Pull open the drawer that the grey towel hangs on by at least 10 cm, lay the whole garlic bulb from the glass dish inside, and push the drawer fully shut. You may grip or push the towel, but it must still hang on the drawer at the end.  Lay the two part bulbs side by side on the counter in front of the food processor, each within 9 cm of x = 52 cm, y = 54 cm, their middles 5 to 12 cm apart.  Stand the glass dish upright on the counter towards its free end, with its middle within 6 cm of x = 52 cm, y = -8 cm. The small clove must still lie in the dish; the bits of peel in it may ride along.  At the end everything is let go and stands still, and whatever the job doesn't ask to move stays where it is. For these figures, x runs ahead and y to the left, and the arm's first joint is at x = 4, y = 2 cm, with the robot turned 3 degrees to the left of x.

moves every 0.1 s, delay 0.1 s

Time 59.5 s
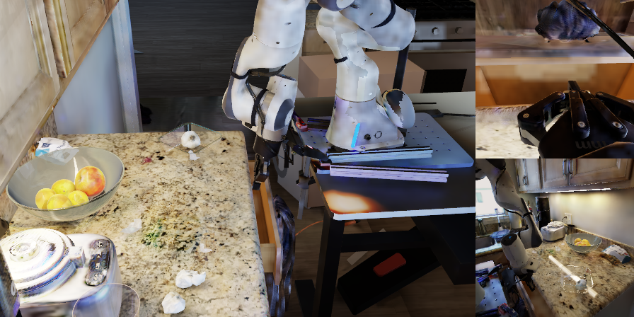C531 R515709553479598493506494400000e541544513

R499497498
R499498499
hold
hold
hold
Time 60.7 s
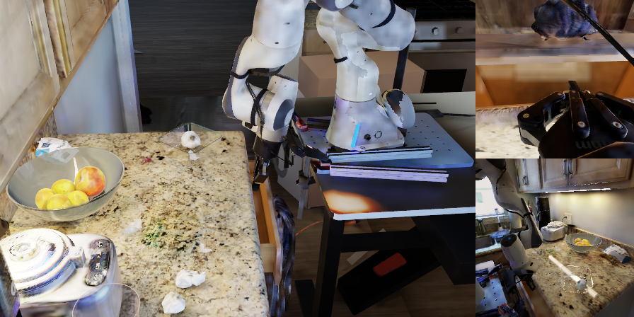C531 R515710552478597491506492400000e540545513

R504521502501500497500
R516517503502499490500
R526515503502499482500
R523513503502500483500
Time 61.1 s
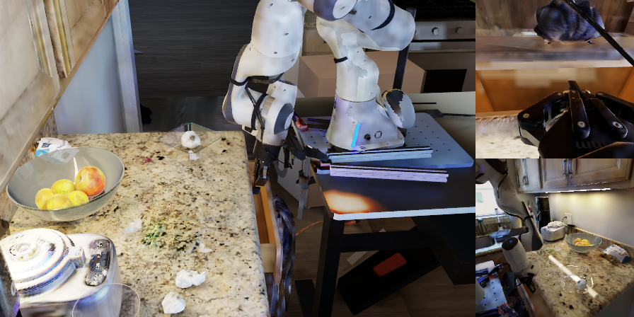C531 R517714553481598491507492401000e539549511

R522511505503501483500e487508505
R521509505503501483500e487506506
R524508504504501483500
R521507503504501486500
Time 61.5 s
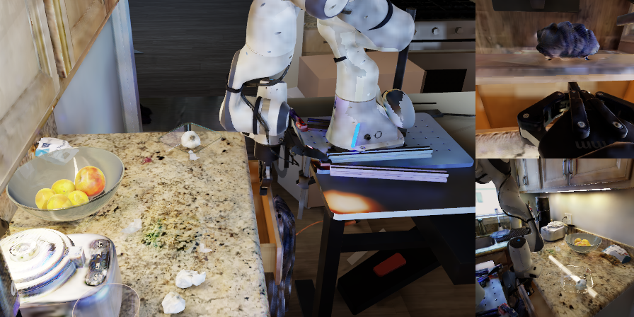C531 R522715554496599490507490401000e535549514

R524507504504500487500
R525506504504500487500
R525506504504500487500
R525505504504501488500
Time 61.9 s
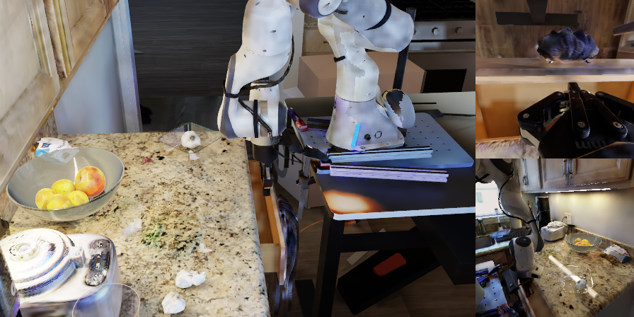C531 R525716554506599491508490401000e533549516

R524505505504501489500
R523504505504501489500
R522504505504501490500
R519504504504501492500
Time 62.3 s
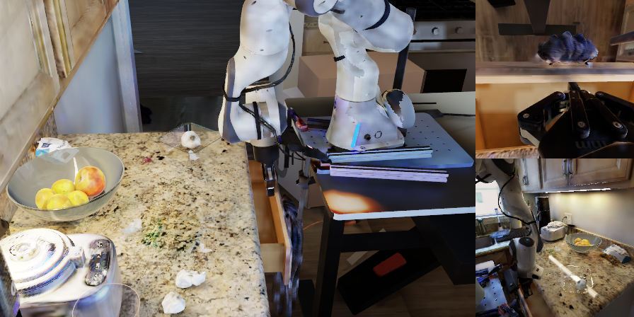C531 R528716554514599491507490401000e532549517

R516504504504501494500
R514503503504501495500
R514503503504501495500
R514503503504501495500
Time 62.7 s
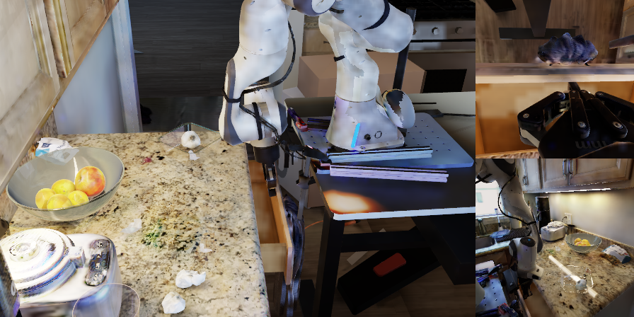C531 R529716554516598491507490401000e531549518

R513503503504501495500
R512503503503501496500
R509503503502501497500
R506503503
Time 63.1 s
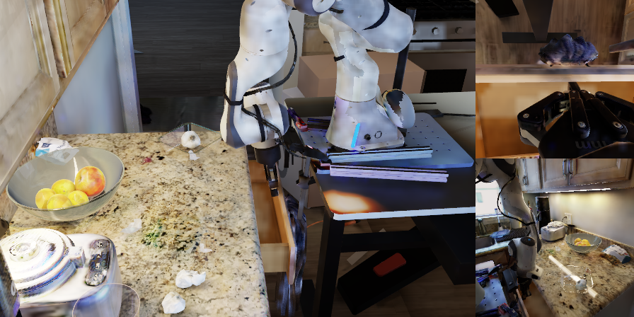C531 R531716555519598494507492401000e531549518

R504503502
R502503502
R501503502
R500502502
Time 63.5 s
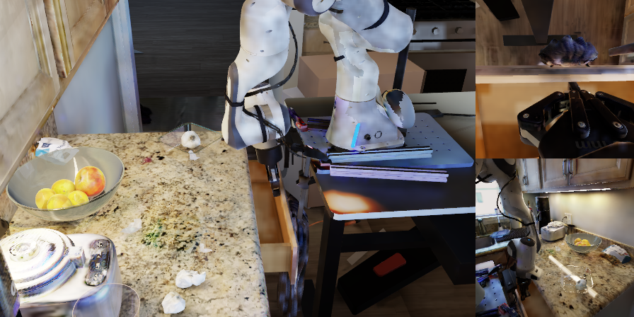C531 R532717555520598494506493400000e531550518

R499502501
hold
R498501500
R498501499
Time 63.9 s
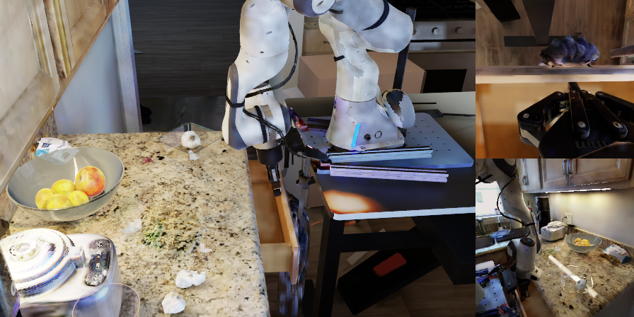C531 R533717555520598494506493400000e531550518

R498501499
R498500499
R498500499
R498500498
R498500498
R494480498500500502500
R491461498499500504500
R486442498499500505500
R482427496499501507500
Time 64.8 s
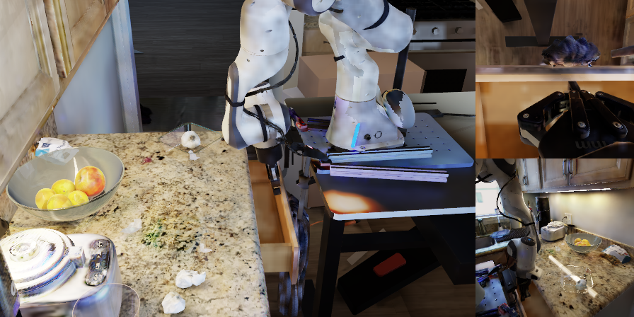C531 R532713557520598496507494400000e533545521

R473419494497501508500
R467417493496502508500
R460419495495502509500
R457422496494502509500
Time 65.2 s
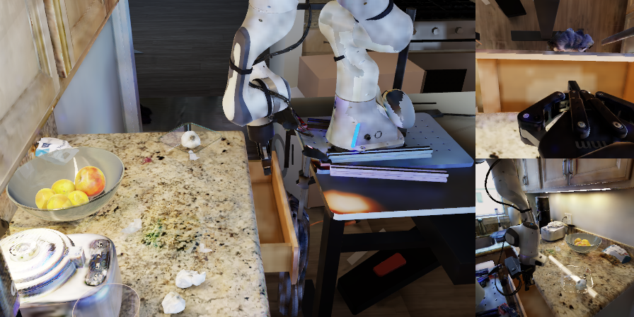C531 R523697559517599497508495400000e541530531

R454431501496500509540
R453440504498499509540
R455454507501497509540
R457467509503496508540
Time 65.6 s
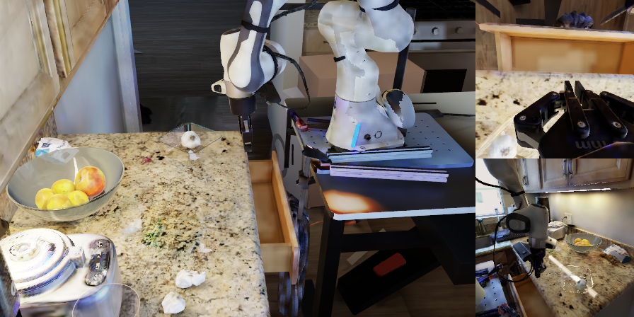C531 R508679563511599498510497401016e553516548

R459476511504495507540
R470485506503496506540
R467489509505496506532
R463490513507495506523
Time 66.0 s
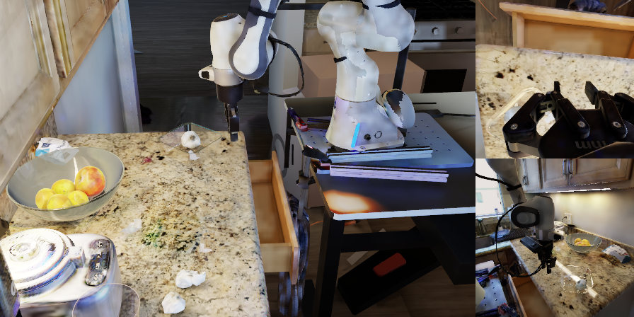C531 R497673568505600503516502401055e556513554

R456490519509493506515
R462492517509495505506
R460493519510494505500
R458493521510493505500
